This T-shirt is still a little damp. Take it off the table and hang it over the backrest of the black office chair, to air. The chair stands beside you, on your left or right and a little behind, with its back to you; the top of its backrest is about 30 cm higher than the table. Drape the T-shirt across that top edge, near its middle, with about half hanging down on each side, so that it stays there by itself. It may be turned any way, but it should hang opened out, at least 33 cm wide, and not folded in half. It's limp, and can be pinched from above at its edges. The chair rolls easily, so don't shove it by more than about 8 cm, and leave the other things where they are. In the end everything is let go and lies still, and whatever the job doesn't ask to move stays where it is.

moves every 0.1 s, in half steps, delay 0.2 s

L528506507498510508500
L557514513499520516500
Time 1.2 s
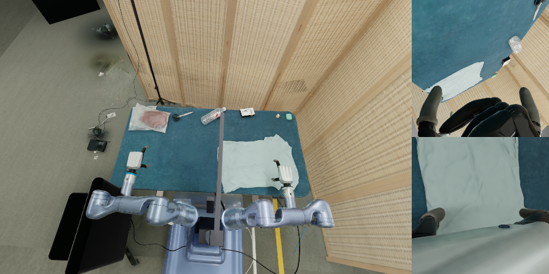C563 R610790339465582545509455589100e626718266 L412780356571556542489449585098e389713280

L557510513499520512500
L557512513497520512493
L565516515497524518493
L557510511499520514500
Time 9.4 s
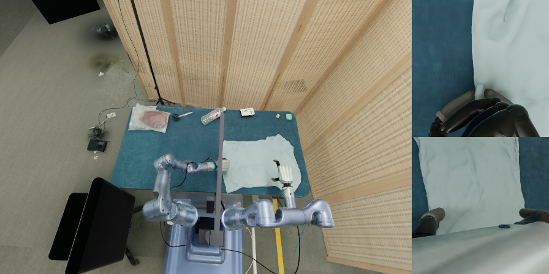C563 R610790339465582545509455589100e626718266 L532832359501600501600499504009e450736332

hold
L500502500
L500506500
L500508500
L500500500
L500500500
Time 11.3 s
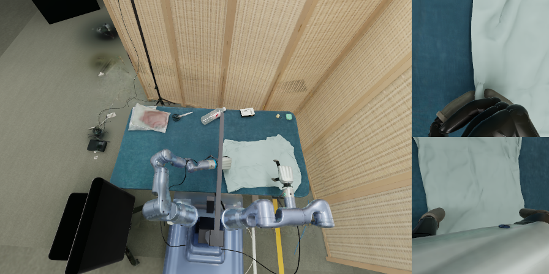C563 R610790339465582545509455589100e626718266 L534816358500600502600500504008e448723335

L504412506500498502496
L504412506
L504410506500498502496
L504410504500498502496
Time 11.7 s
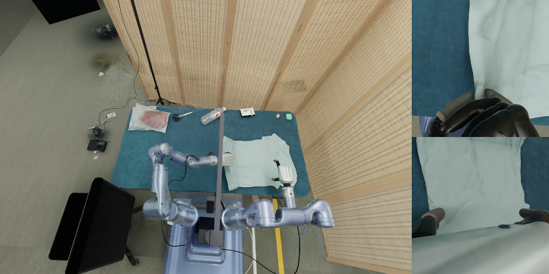C563 R610790339465582545509455589100e626718266 L535799359500600500600500506008e449706335

L506410504502498502496
L504412504502498502496
L502412504500498502496
L496410504500498504496
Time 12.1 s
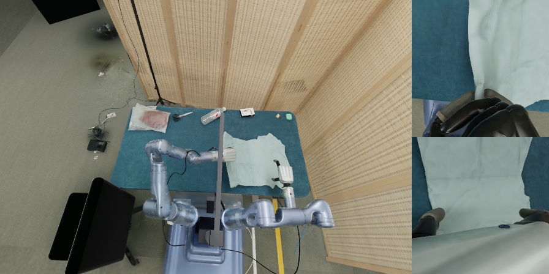C563 R610790339465582545509455589100e626718266 L536784359498600500600502507008e450691332

L492410504
L488412505
L482414505502498502496
L474418507
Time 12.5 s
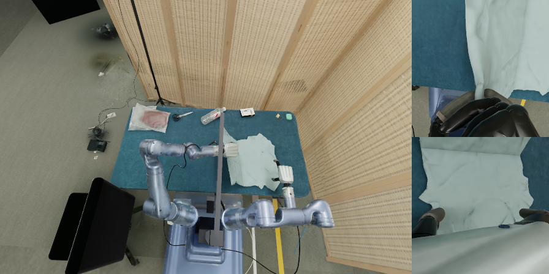C563 R610790339465582545509455589100e626718266 L535766359496600499600504508008e446678325

L474416505500498504496
L466420510502490500496
L463422512504482496496
L458426510506480494496
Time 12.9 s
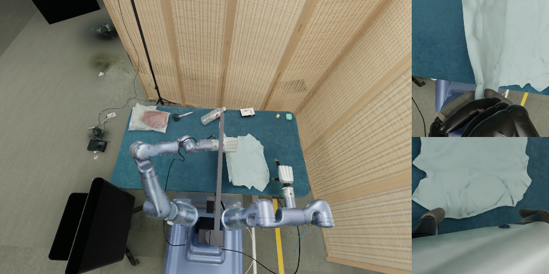C563 R610790339465582545509455589100e626718266 L530747360495600499599505512008e438669316

L458424510506480494496
L452426510506478494496
L450426510506478494496
L446432508506480494496
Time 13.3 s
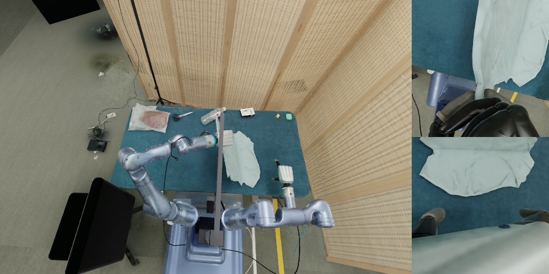C563 R610790339465582545509455589100e626718266 L522734362499600500597501525008e433662306

L442434509506480494496
L438438509504480494496
L438436511504480494496
L437438513504480494496
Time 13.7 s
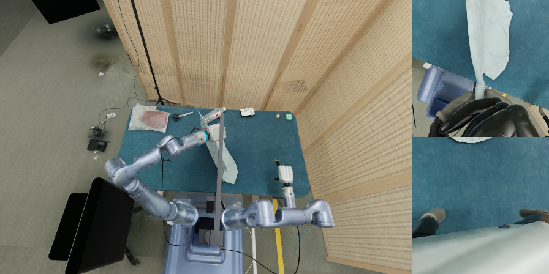C563 R610790339465582545509455589100e626718266 L510719363504600504591495541009e427657291

L439436513506480494496
L438438511504480494496
L438436511504480494496
L438436511504480492496
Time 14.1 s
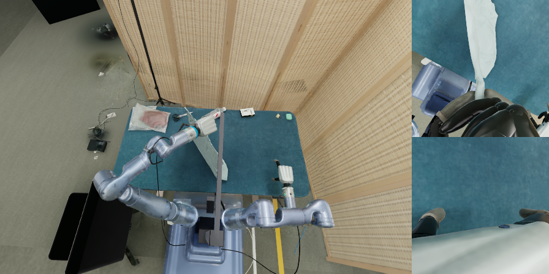C563 R610790339465582545509455589100e626718266 L499709365507600506585491551009e422657281

L438436511506480494496
L436438511504480494496
L436438511504480494496
L438438509504480494496
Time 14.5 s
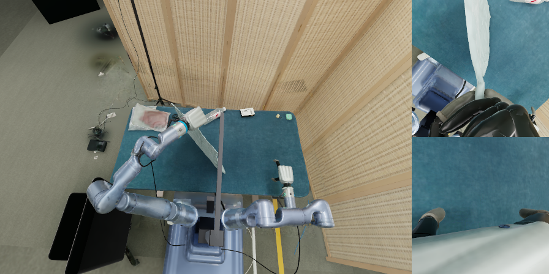C563 R610790339465582545509455589100e626718266 L487696367510599510577486562009e420657273

L438440509504480496496
L462462506504488498496
L486488503
hold
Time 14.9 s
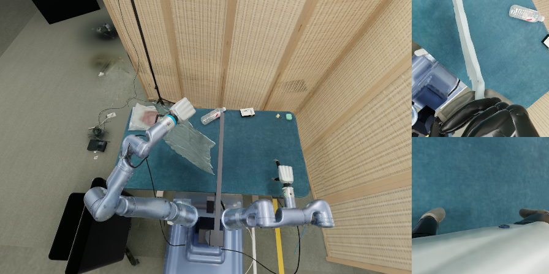C563 R610790339465582545509455589100e626718266 L474684369513598514567481572009e420658268

hold
hold
hold
hold
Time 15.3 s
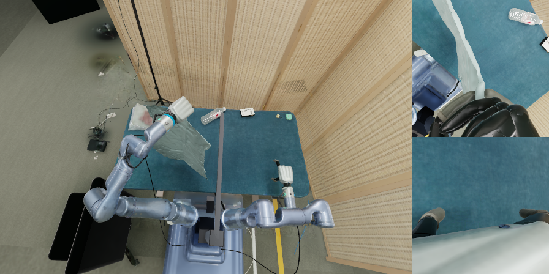C563 R610790339465582545509455589100e626718266 L474684369513598514567481572009e420658267

hold
hold
hold
hold
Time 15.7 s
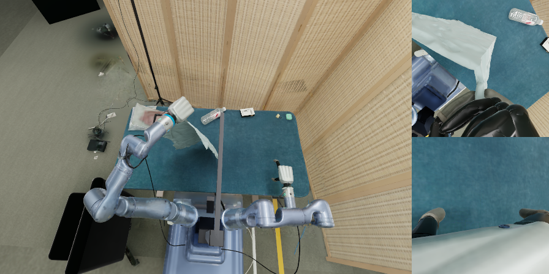C563 R610790339465582545509455589100e626718266 L474684369513598514567481572009e420658267

hold
hold
hold
hold
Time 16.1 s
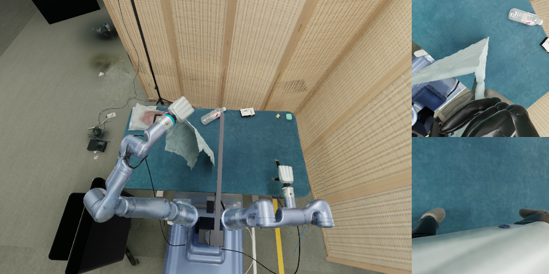C563 R610790339465582545509455589100e626718266 L474684369513598514567481572009e420658267

hold
hold
hold
hold
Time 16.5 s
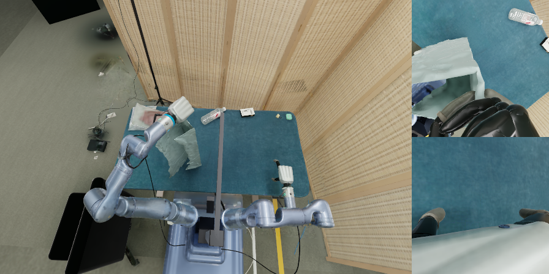C563 R610790339465582545509455589100e626718266 L474684369513598514567481572009e420658267

hold
hold
hold
hold
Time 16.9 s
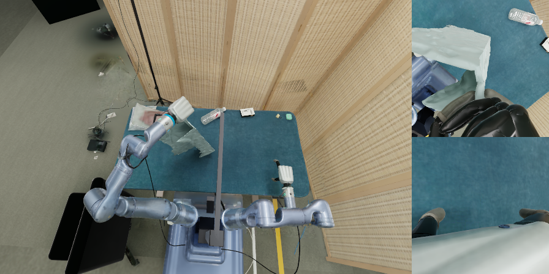C563 R610790339465582545509455589100e626718266 L474684369513598514567481572009e420658267

hold
hold
hold
hold
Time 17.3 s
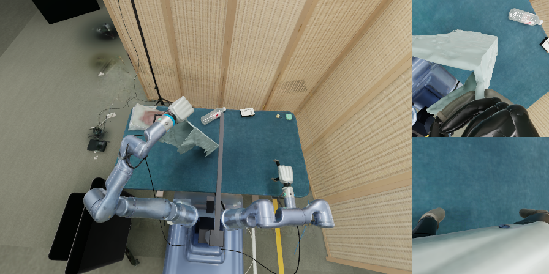C563 R610790339465582545509455589100e626718266 L474684369513598514567481572009e420658267

hold
hold
hold
hold
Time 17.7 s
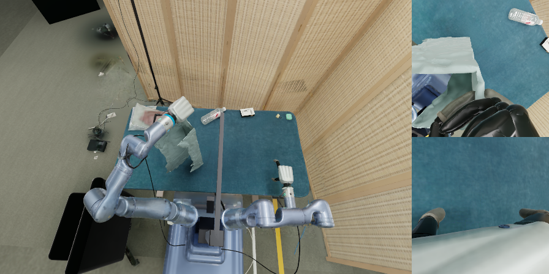C563 R610790339465582545509455589100e626718266 L474684369513598514567481572009e420658267

hold
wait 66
L473496489502488500496
L445492479504476498496
L443490483504478502496
